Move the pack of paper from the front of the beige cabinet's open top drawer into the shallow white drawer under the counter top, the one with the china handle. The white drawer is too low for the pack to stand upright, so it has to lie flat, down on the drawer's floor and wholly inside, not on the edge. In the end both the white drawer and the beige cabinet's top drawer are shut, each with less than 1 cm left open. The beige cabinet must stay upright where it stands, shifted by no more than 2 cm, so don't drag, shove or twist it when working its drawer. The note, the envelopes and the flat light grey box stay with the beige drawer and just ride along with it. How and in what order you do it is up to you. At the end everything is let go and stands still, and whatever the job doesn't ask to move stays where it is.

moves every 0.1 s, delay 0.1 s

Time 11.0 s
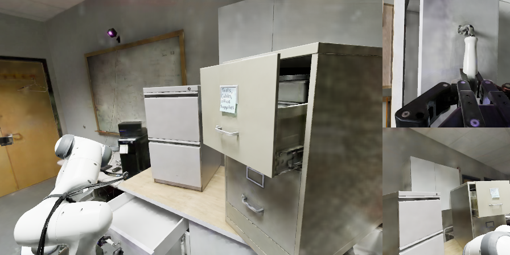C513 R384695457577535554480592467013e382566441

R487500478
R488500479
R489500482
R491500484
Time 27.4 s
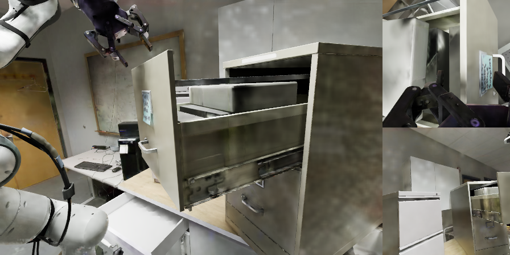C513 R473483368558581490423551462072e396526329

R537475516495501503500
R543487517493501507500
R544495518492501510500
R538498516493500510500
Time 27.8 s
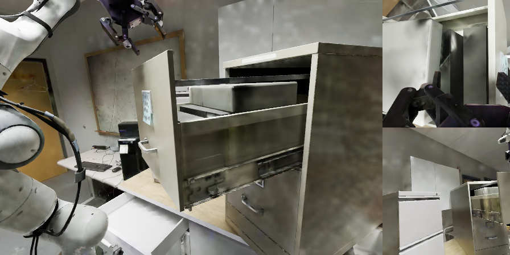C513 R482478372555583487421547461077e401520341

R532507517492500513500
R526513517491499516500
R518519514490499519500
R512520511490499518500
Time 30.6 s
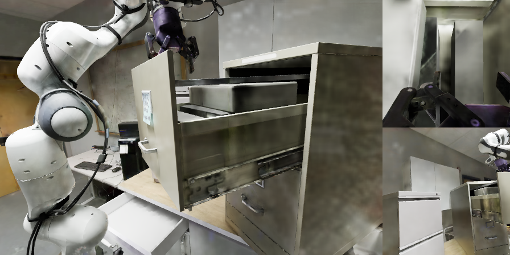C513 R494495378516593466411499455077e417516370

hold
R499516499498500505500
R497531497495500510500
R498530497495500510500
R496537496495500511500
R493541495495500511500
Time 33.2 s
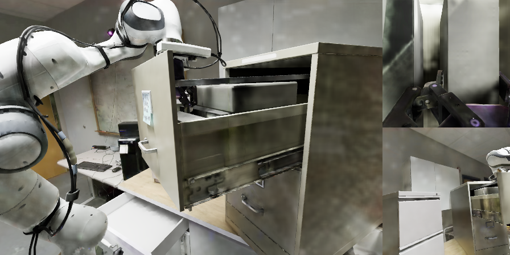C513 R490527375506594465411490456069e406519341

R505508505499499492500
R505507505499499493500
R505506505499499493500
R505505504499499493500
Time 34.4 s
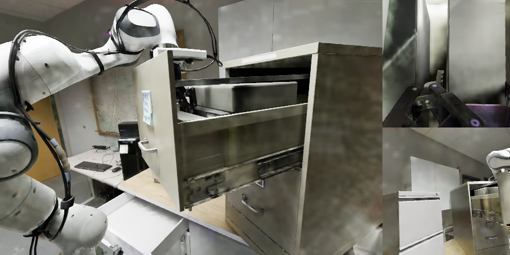C513 R491529376514593465411496455069e403521337

R501500500500500501460
R500501500499500501460
R499502499499501502460
R499502499499501502460
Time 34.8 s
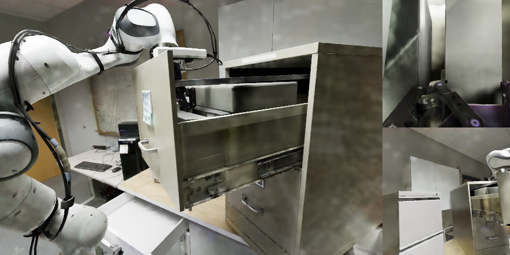C513 R492529376515593466411498455059e403521337

R499502499499501502460
R499502499499501502460
R499502499499501502460
R499502499
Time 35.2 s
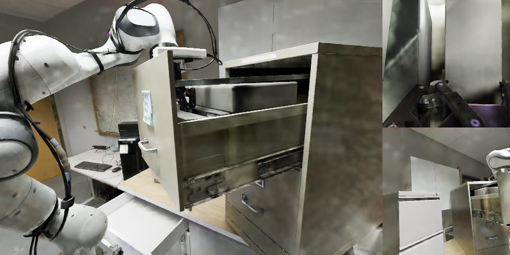C513 R492529376515593466411498455057e403521337

R499502499
R499502499
R499503499
R500494499
R501485500500501501490
R503476500
R504466501
R504455501
R503444501
R500435501
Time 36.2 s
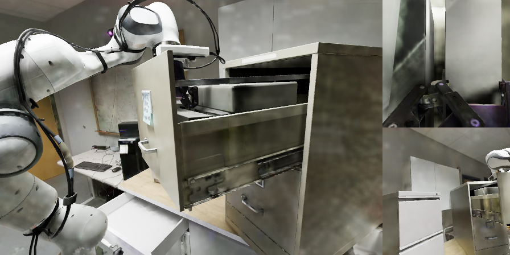C513 R494526377514593465410497456057e405520341

R498430501
R496441501
R495454501
R494466501
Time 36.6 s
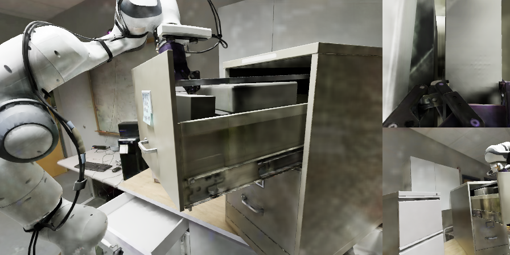C513 R495515377514593465410497456057e408517349

R493473500
R493476499
R494477498
R496478497503500497490
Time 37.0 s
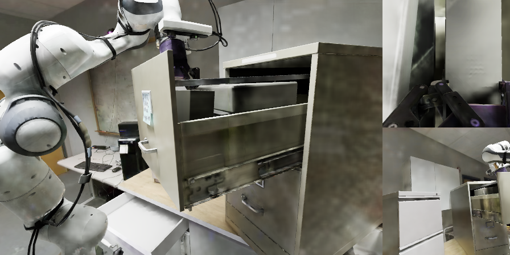C513 R495514378512592463411493456057e410516353

R498479496504500496490
R499483495505500496490
R499487494504500496490
R500493496502500497490
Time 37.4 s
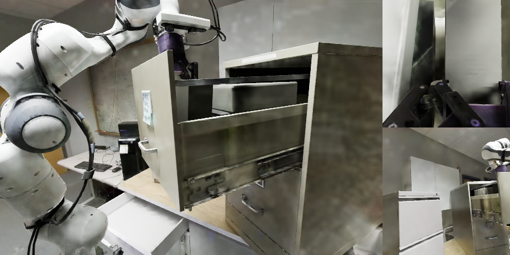C513 R494509378513593464411495455056e410516355

R500498497
hold
R501502500
R501502500
R501502500
R501485500499500500490
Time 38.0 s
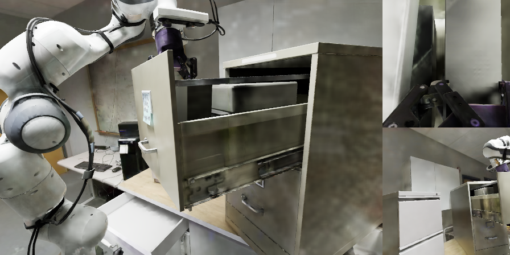C513 R494508377514593466411497455056e410516355

R501468500
R499456500501500497490
R498451500503501493490
R496453502505502489490
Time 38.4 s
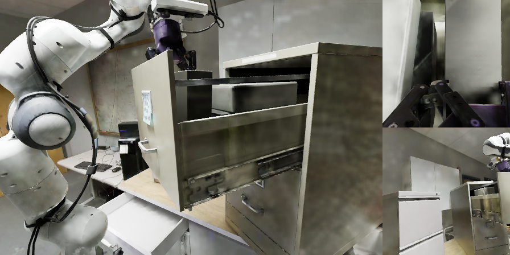C513 R493501376516593467411499454056e412516359

R495456501507502486490
R494458500508501484490
R493459500509501483490
R495460501510501482490
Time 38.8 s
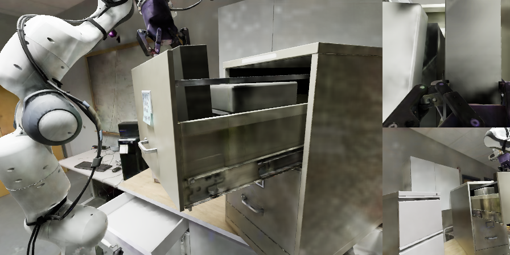C513 R491489375527592472412512455056e412515362

R497460502510501480490
R500459502511501479490
R501458503511501479490
R501457504511500479490
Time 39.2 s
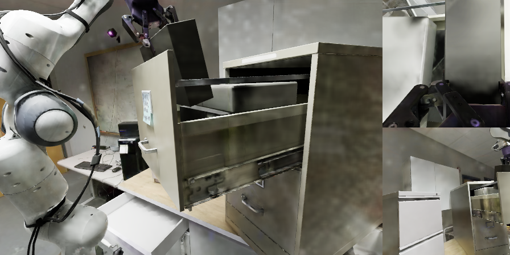C513 R488479373542589479415530457056e409515359

R501456504511500479490
R498455504511501478490
R495454503511501478490
R491454502511501478490
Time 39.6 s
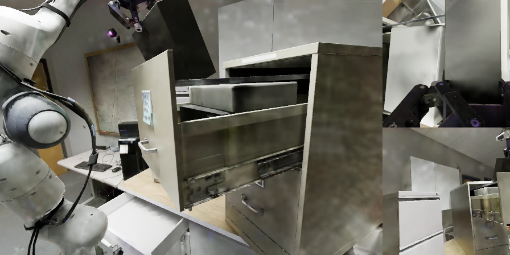C513 R485468371556582487421548460056e405516355

R487453500511501478490
R483454499510501478490
R480454498510501478490
R476458498509501479490
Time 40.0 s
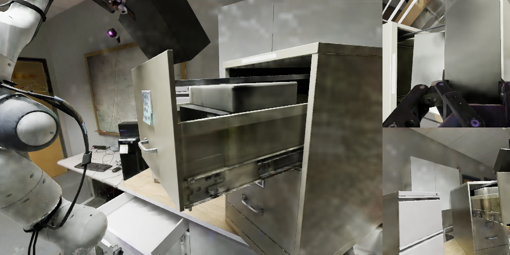C513 R477457367569572494431564466056e401517350

R473461498508501480490
R483470503506501484490
R480475503505501486490
R477477503504501487490
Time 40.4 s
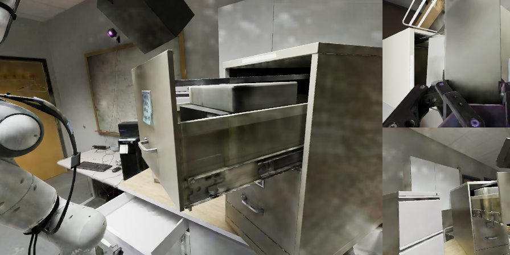C513 R467450362577563499439574471056e395519344

R482479506503502488490
R477482505503502489490
R472485504502502491490
R474488505502502492490
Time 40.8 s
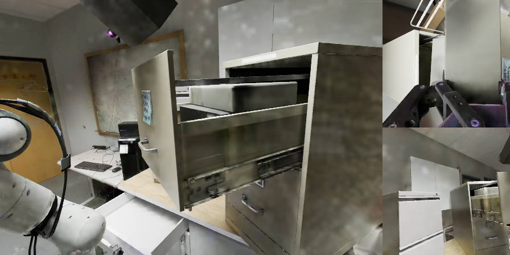C513 R458448359581559501444578472056e390521340

R469492505501502494490
R467494506501502494490
R471495508501501495490
R470498513501501495490
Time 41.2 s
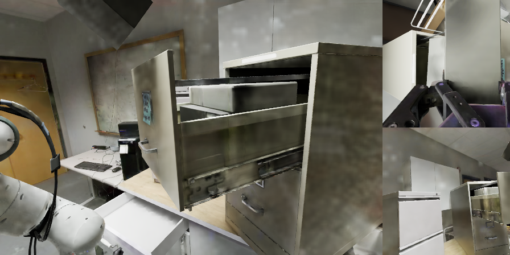C513 R446449356582557501445579472056e385523338

R469502518501500496490
R477502521501500496490
R478506528501499497490
R478511534502498498490
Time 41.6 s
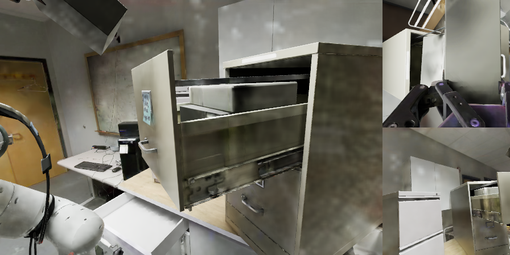C513 R435452355582557501445579472056e381525336

R482511535502498499490
R483514540502498499490
R485517544501497499490
R486519547501497499490
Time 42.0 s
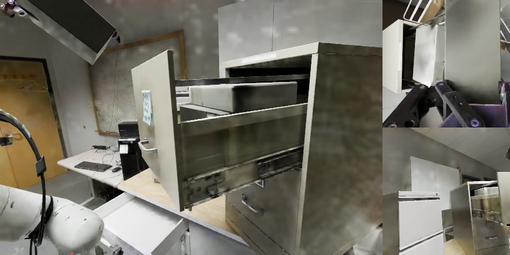C513 R427458361580559503444577470056e378527334

R487523550501497500490
R488525551502496500490
R489526551502496501490
R494519542503496500490
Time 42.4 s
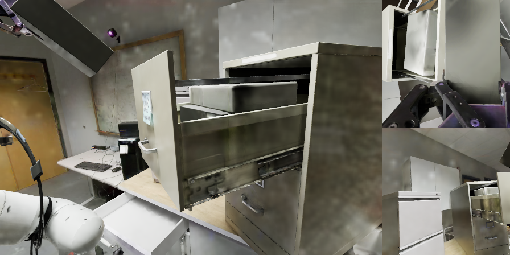C513 R421466370579562504443575467056e376530331

R494519542503496500490
R493520544503496500490
R491523548503496501490
R495517544504497500490
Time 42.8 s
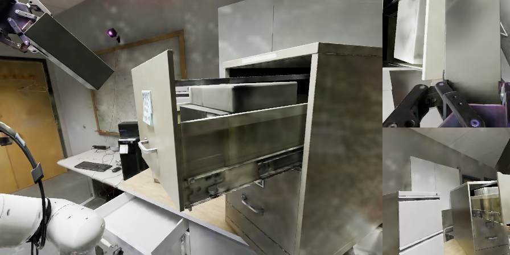C513 R416475379576565506441572464056e376531327

R495517545504496500490
R494519546504496500490
R492522548504496501490
R494518541504497501490
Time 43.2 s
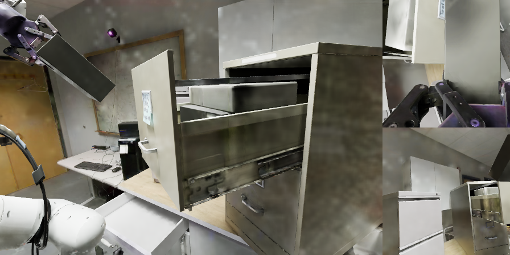C513 R412482388574566508441571461056e376532326

R494519541504497501490
R494521543504497502490
R493525546504496502490
R496520539505497502490
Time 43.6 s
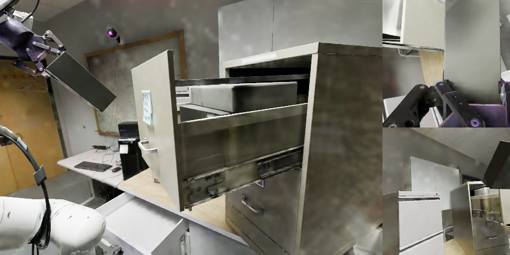C513 R408488396573568509441569458056e376533325

R496522539504497502490
R495524539504497503490
R494527542504497503490
R496521536504498503490
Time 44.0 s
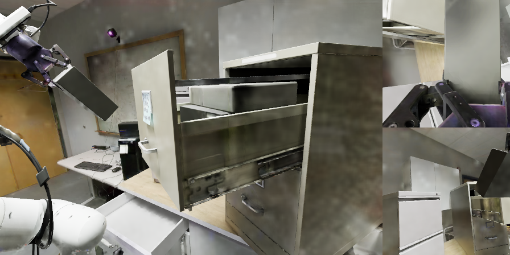C513 R405496405570570511441567455056e377533324

R497523536504499503490
R497525537504499503490
R496529541503498504490
R498522534503499504490
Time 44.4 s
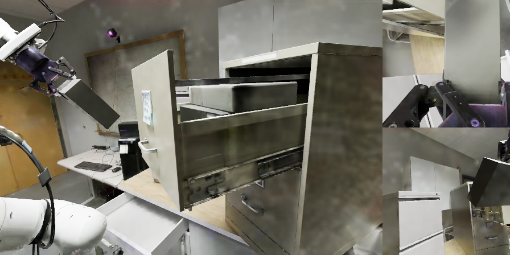C513 R402504413569572513441565452056e377534324

R498524534503499504490
R498525536503499504490
R497529540503498505490
R498523534503499505490
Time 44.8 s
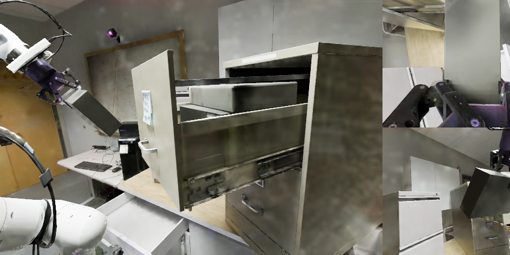C513 R399514422566574514441563449056e377533324

R499525535502500505490
R500526535502500505490
R499530539502500506490
R500524532502500505490
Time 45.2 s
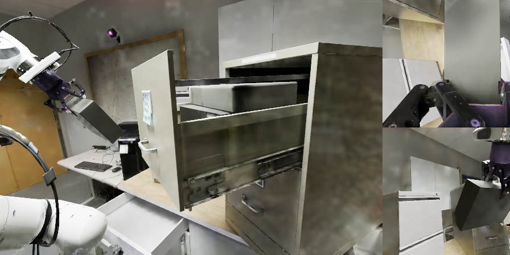C513 R397523430564575514441560445056e378532325

R500526532502500505490
R501527532501500506490
R500531535501500506490
R502524528502501506490
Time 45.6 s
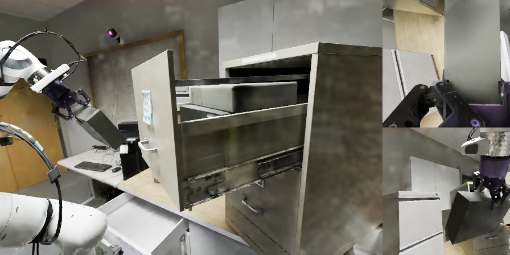C513 R396530437562577514442557442056e379531327

R502526529501502506490
R503528530501502506490
R502532532500501506490
R503525527501502505490
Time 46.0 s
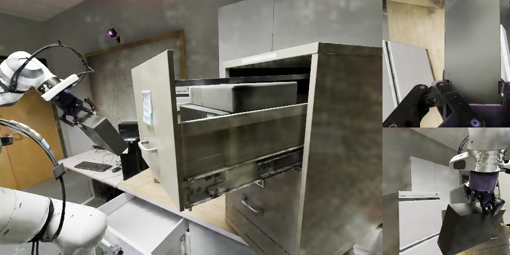C513 R396539445560579513442554439056e380529330

R503526527501502506490
R504528527501502506490
R504532529500502506490
R505525523500503506490
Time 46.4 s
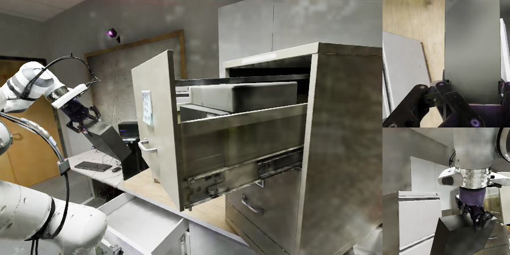C513 R395549453557581512443550435056e381526334

R505527524500504506490
R506528525500504506490
R506530527500503506490
R507525522500504506490
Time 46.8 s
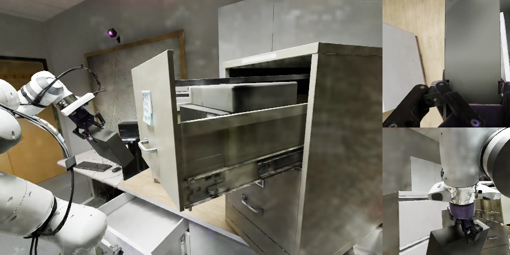C513 R395560462555583511444546431056e383523340

R508522520500505506490
R508517517500505505490
R508514515501505505490
R509511512502505504490
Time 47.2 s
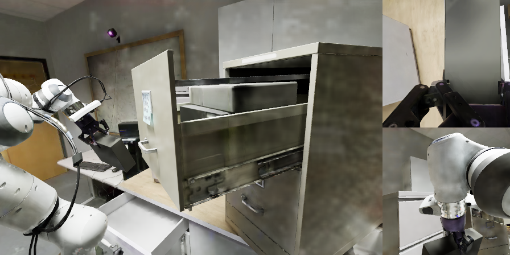C513 R395568467552585509444541428056e384521345

R509508509502506504490
R510505507502506503490
R510503505502507503490
R510502505503507503490
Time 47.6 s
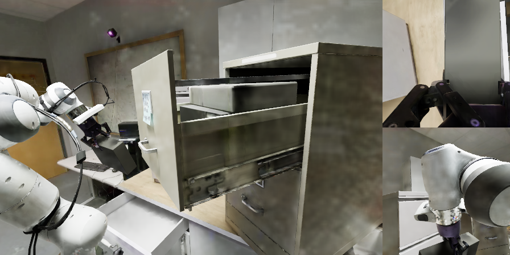C513 R394572470551586508445540427056e385520348

R510502505503507502490
R510502505503507502490
R511500503503507502490
R512498502503507502490
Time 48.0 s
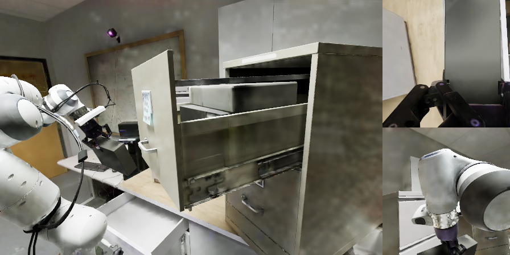C513 R394574472550586508445539426056e385519350

R512496500503507502490
R512494499503507501490
R512493499503507501490
R512493499503507501490
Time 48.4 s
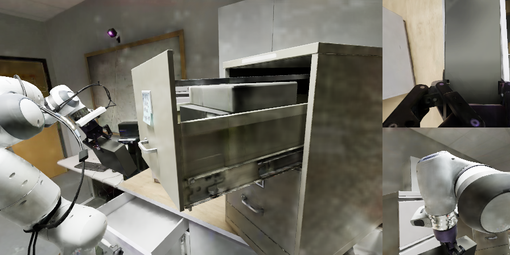C513 R394575473550586507444538427056e385519351

R510493498503506501490
R506493498503504501490
R502494497502502501490
R498496497
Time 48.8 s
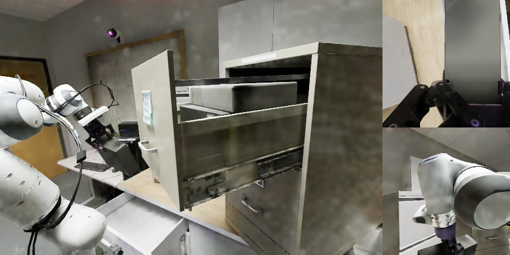C513 R398574473550586506440540431056e385519351

R497498498
R497501499
R499502499
R500503500
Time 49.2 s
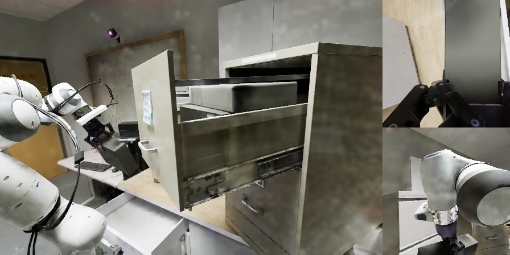C513 R397573472550587507440540431056e384519350

R500502500
R501502500
R501516507498500501490
R501529514497500501490
R502541521496500501490
R502537520
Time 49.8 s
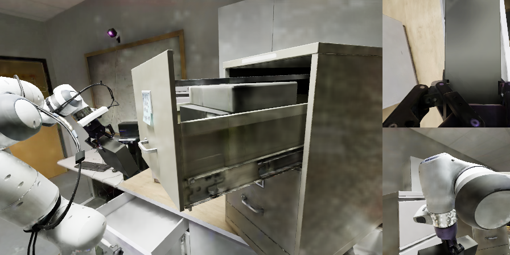C513 R397576473549587506439539430056e385519352

R502539523
R503538524498501500490
R504540525
R504532520
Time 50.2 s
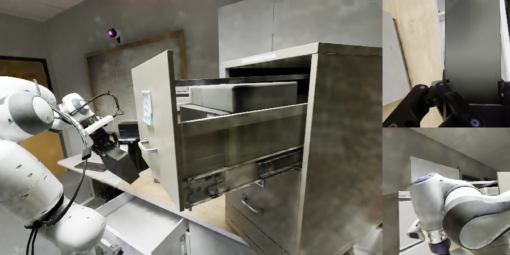C513 R397589480546589502438534430056e387517361

R504535520499501497490
R503537520499501497490
R502541521499500497490
R501533516500500497490
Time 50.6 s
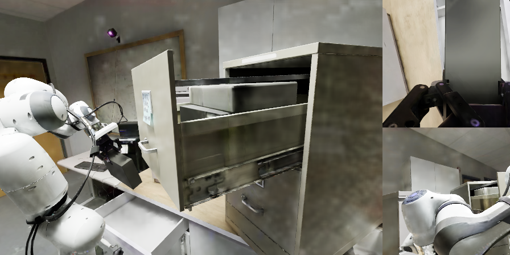C513 R398598484546589501437533430056e390516368

R500536515500500496490
R500538514501500495490
R499541514502499495490
R497547512503499494490
